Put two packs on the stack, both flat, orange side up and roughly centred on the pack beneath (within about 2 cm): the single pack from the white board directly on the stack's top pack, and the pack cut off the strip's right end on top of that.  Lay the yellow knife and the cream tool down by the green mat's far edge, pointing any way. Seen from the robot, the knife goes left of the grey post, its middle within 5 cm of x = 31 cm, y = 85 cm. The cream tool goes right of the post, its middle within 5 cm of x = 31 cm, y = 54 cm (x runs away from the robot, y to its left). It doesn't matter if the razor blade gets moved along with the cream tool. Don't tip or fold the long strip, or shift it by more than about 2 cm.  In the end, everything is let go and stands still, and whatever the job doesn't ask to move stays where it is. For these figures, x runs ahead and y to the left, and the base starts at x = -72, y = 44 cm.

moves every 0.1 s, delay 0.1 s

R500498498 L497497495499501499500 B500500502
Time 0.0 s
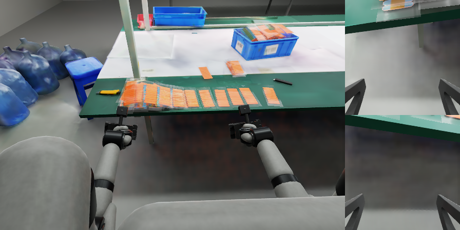C545 R586658382512566574598480502090e578605264 L444656379484565575598520503089e457605260

R501495497499501501500 L492494490
R503489492497502502500 L485486477498503498500
R504486488496503504500 L476485463495504497500
R506477484495505505500 L468480453494506497500
R508474479493506505500e496504493 L469478450494507497500
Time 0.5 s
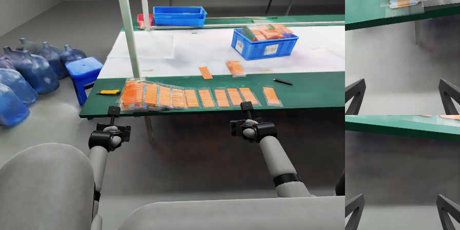C545 R586651378510571570599486499090e577606263 L437647368493568573599514496089e450604250

R508470477492506506500e494504496 L469477448493507497500
R506469477492506507500 L471479447492507496500
R503469479492506508500 L472477448493507496500
R503470480493506508500 L473477448493507496500
R504473485495505506500 L478481452493507496500
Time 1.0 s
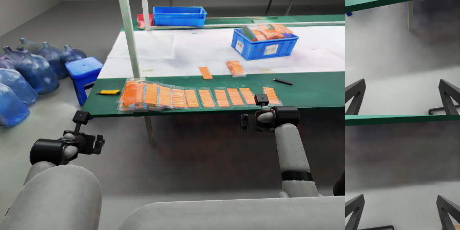C545 R591636366509582556599496489090e576606263 L422633343507575566599505484089e438598231

R503477489497504504500 L480484457494507497500
R501487493497502503500 L488490470495505498500
R501491495498501502500 L493494480496503499500
R501496498 L501498491498503499500
R503499498 L498499496
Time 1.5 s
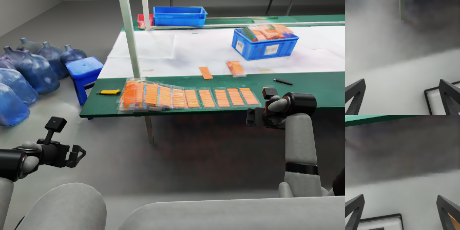C545 R590630363506585553599502487090e575605266 L415628330514579560598500478089e433593221

R502500499
R503500499
R503500499
R503500499
R502500499
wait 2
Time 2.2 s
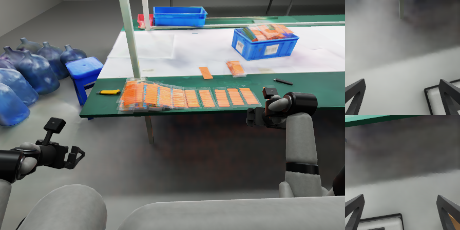C545 R591629363506585553599501486090e575605267 L415628329514579560597500477089e433592221

hold
B505500500
B510500500
B515500500
B519500500
B520500500
B520500500
B520501500
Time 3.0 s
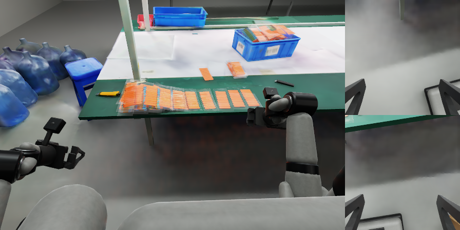C545 R591629363506585553599501486090e575605266 L415628329514579560597500477089e433592221

B520501500
B520501500
B520501500
B520501500
B520501500
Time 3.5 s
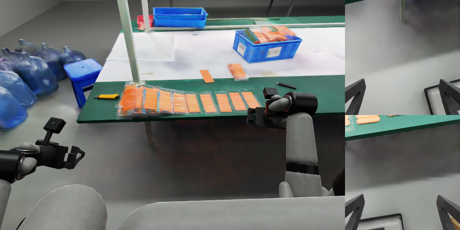C545 R591629363506585553599501486090e575605266 L415628329514579560597500477089e433592221

B520501500
B520501500
B520501500
B519502500
B519502500
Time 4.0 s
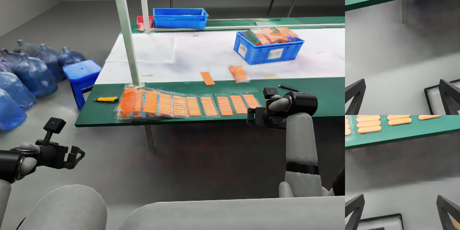C545 R591629363506585553599501486090e575605266 L415628329514579560597500477089e433592221

B519502500
B520501500
B520501500
B520501500
B520501500
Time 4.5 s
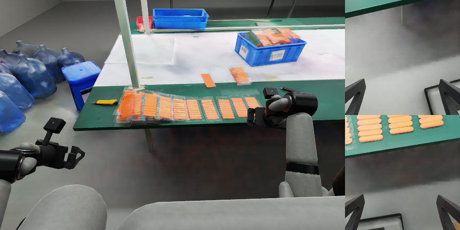C545 R591629363506585553599501486090e575605266 L415628329514579560597500477089e433592221

B520502500
B520502500
B520502500
B520502500
B520501500
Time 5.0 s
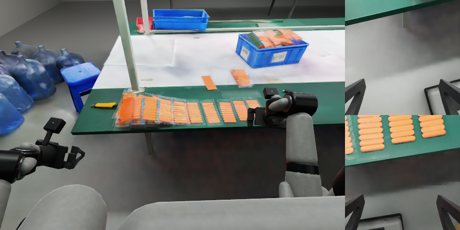C545 R591629363506585553599501486090e575605266 L415628329514579560597500477089e433592221

B520501500
B520501500
B520501500
B520501500
B520502500
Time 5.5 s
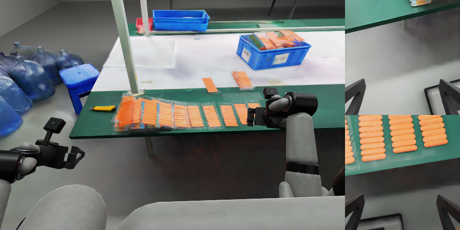C545 R591629363506585553599501486090e575605266 L415628329514579560597500477089e433592221

B520502500
B520502500
B520502500
B519501500
B519501500
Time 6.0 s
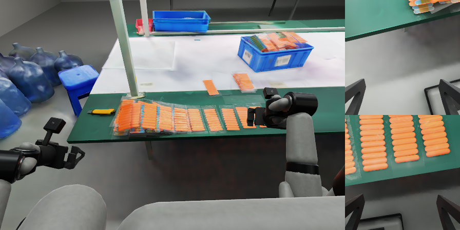C545 R591629363506585553599501486090e575605266 L415628329514579560597500477089e433592221

B519501500
B520501500
B520502500
B520502500
B520502500
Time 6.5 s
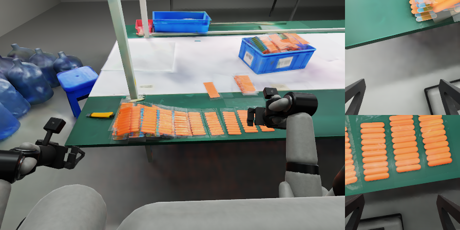C545 R591629363506585553599501486090e575605266 L415628329514579560597500477089e433592221

B520502500
B520501500
B520501500
B520501500
B520501500
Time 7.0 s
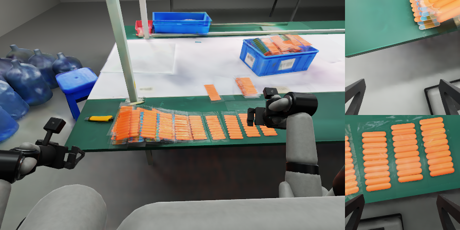C545 R591629363506585553599501486090e575605266 L415628329514579560597500477089e433592221

B520501500
B520502500
B520502500
B520502501
B520502500
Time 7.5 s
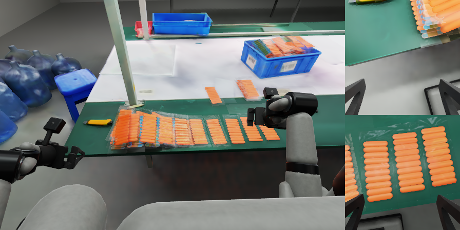C545 R591629363506585553599501486090e575605266 L415628329514579560597500477089e433592221

B520501500
B519501500
B519501500
B519501500
B520502500
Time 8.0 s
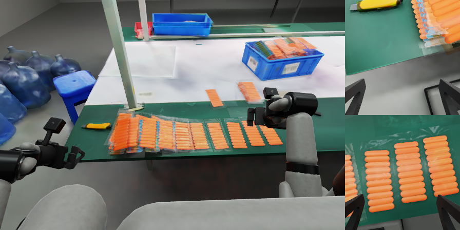C545 R591629363506585553599501486090e575605266 L415628329514579560597500477089e433592221

B520502500
B520502500
B520502500
B520501500
B520501500
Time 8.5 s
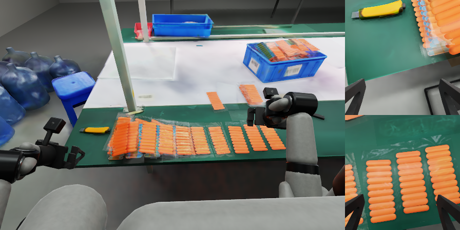C545 R591629363506585553599501486090e575605266 L415628329514579560597500477089e433592221

B520501500
B520501500
B520501500
B520502500
B520502500
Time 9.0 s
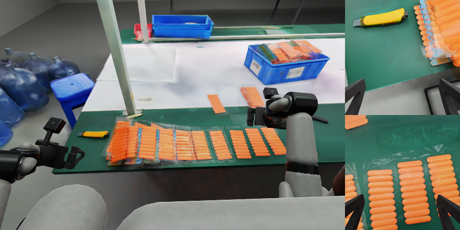C545 R591629363507585553599501486090e575605266 L415628329514579560597500477089e433592221

B520502500
B520502500
B520501500
B520501500
B520501500
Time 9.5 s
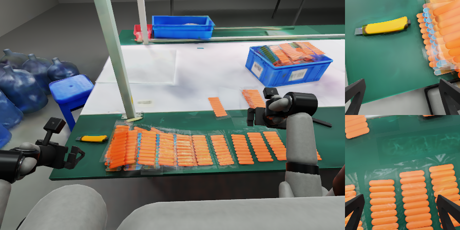C545 R591629363507585553599501486090e575605266 L415628329514579560597500477089e433592221

B520501500
B519502500
B519502500
B519502500
B520501500
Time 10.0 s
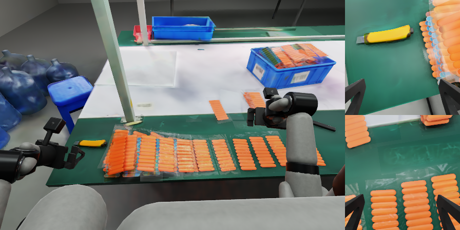C545 R591629363507585553599501486090e575605266 L415628329514579560597500477089e433592221

B520501500
B520501500
B520501500
B520502500
B520502500
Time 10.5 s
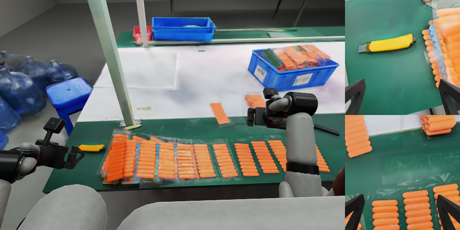C545 R591629363507585553599501486090e575605266 L415628329514579560597500477089e433592221

B520502500
B520501500
B520501500
B520501500
B520501500
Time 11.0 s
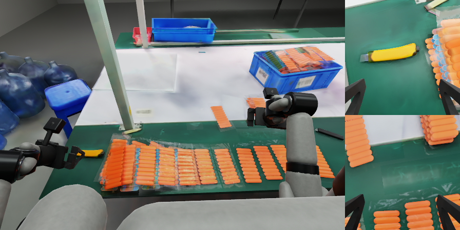C545 R591629363507585553599501486090e575605266 L415628329514579560597500477089e433592221

B520502500
B520502500
B520502500
B520502500
B520501500
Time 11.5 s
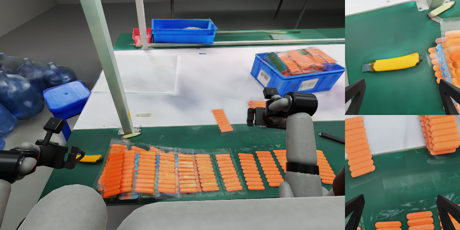C545 R591629363507585553599501486090e575605266 L415628329514579560597500477089e433592221

B520501500
B520501500
B520501500
B519501500
B519502500
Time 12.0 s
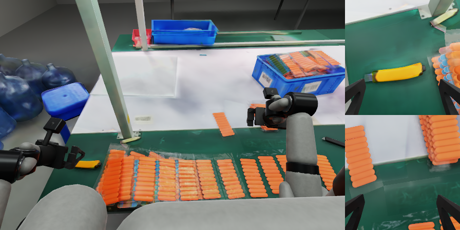C545 R591629363507585553599501486090e575605266 L415628329514579560597500477089e433592221

B519502500
B520502500
B520502500
B520501500
B520501500
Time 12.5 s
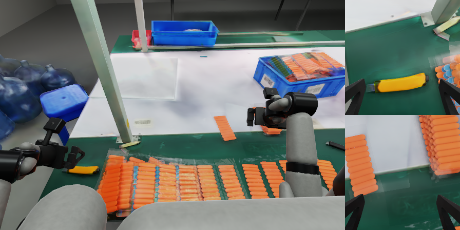C545 R591629363507585553599501486090e575605266 L415628329514579560597500477089e433592221

B520501500
B520501500
B520502500
B520502500
B520502500
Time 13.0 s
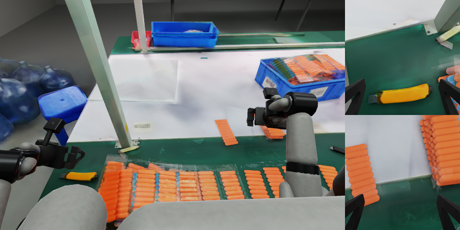C545 R591629363507585553599501486090e575605266 L415628329514579560597500477089e433592221

B520501500
B520501500
B520501500
B520501500
B520502500
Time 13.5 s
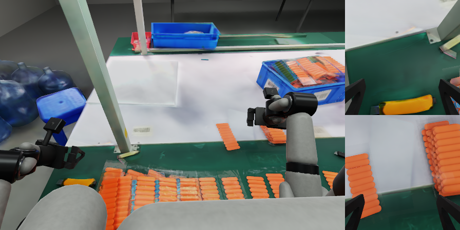C545 R591629363507585553599501486090e575605266 L415628329514579560597500477089e433592220

B515502500
B510501500
B505501500
hold
hold
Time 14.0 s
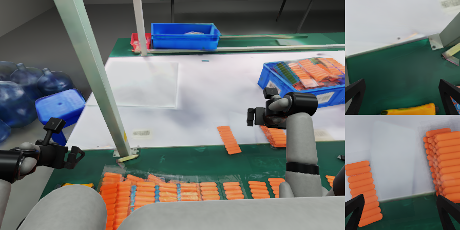C545 R591629363507585553599501486090e575605266 L415628329514579560597500477089e433592220

hold
R499501500501500500495 L500501498500502500469
R498501499501499500495 L500502497500505500469
R495503498 L499505493499513500482
R493504500501497500500 L497510489498518501500
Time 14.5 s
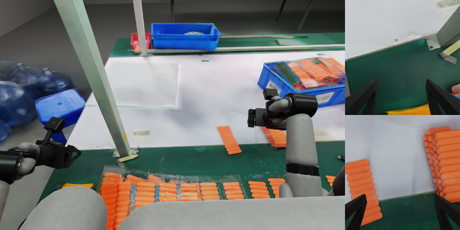C545 R591630362507585552599501486084e576606264 L417628329521578559595500467056e431590219

R488506500502495500500 L494513486498521503500
R487507499502494500500 L497514484497524502500
R483510498503492501500 L495514483497525502500
R480511498503491501500 L495513484497525502500
R478514496503490501500 L496512485498524502500e498499504
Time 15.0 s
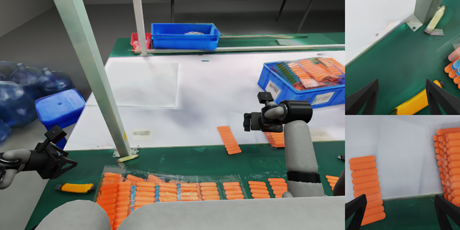C545 R585634361502583556600500496084e578607260 L415633323540580544573501431057e426583217

R477515496503490501500 L496512485498524502500e499503507
R478514496503490501500 L498512487498524501500
R478513496503491501500 L495510488499524502500
R482510497503492501500 L496509489499525502500
R483509497502493501500 L496510488498525502500
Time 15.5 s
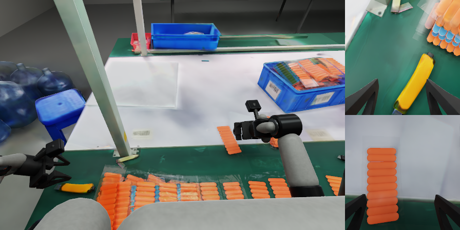C545 R575640359493580559599500511084e581607253 L414639315552583522536502407057e423580221

R488506498502494500500 L495509488498523502500
R488505499502495501500 L495507490499521502500
R492503499501496501500 L496504494499515502500
R494502499e508497498 L497503497499510502500
R496501500 L498501499500505501500
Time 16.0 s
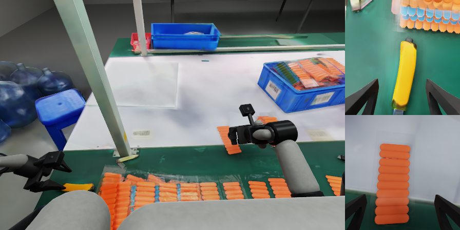C545 R571643358489579560598501517084e583607250 L413642311554584503506500400057e418575228

R498500501 L498501499e496492503
R500500502 Le496494501
R500499502
L500503498
L500502499
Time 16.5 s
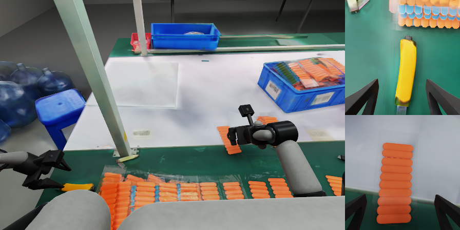C545 R571643358488579560598501518084e585607250 L412641311553585502503500400057e417573230

hold
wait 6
R498505503 L502504499
R496510507500501500500 L504507498500501500500
R493519514500503499500 L509515496500504500500
R491524520501504499500 L511520496500506501500e495492510
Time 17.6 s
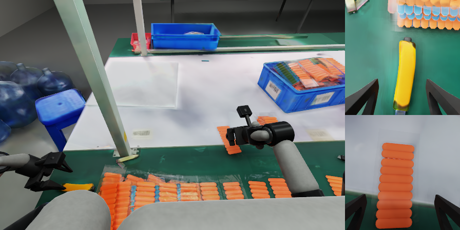C545 R570647361490579560599499516084e584607252 L415645310554584501502500400057e416573231

R490516515 L506513498499505501500e494490510
R494512510 L500506503500504502500
R496512510501502500500 L499507505502503502500
R496516506 L502512502501502502500
R496514502 L500511502
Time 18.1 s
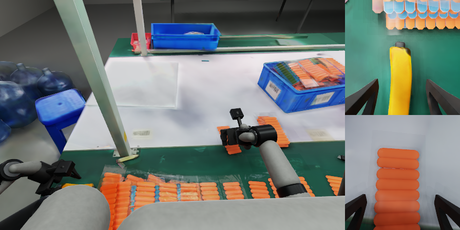C545 R567656366492579561599499514084e580607256 L418653307554584497496499400057e415572234

R499508501 L499509505e500499511
R498505501 L497509506e501501512
R497504501e492503499 L497508505
R497506500e492503499 L497505506
R496506498499500502466 L499501505501501500460
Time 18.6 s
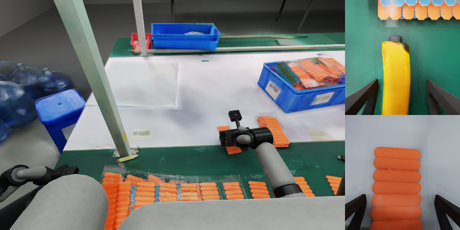C545 R567658367494578562599498513084e578607257 L418659308553585497496499400057e416573237

R498505497499500502466 L499500504501501500460
R499505496499500501480 L499500501500501501472
R500505496499500501488 L499500500499501501483
R500505496499500501488 L499500500499501501483
R499505496499500501488 L499500500499501501483
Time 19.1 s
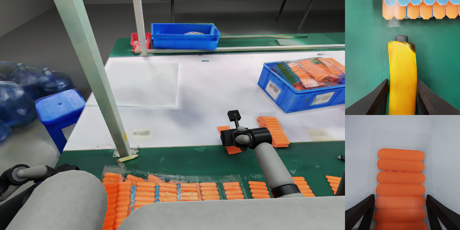C545 R567658367492578562599499514064e577608257 L418659309554584498496500400034e416573237

R499499497 L499495500
R499493496 L499491500
R500479497 L499480501
R501466500 L499472501
R501469502 L500477499
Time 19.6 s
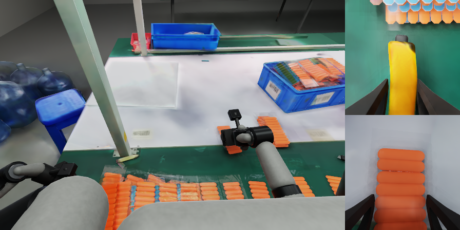C545 R566652366491579561599500514063e577608256 L417651310553585499497501400034e415571236

R502478502 L502488495
R503490500 L503497494
R503495500 L503498498
R503498500 L502497503
R502498500 L502496503
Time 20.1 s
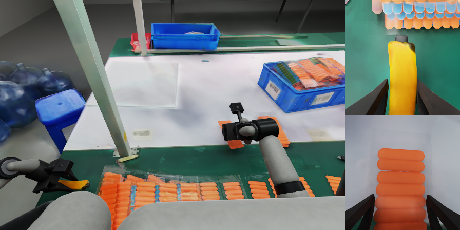C545 R566647366491578562599500514063e578607257 L417649308553585497496499400034e414569233

R502498500 L501497502
R502498500 L501497503
R502498500 L501498502
R501498501
hold
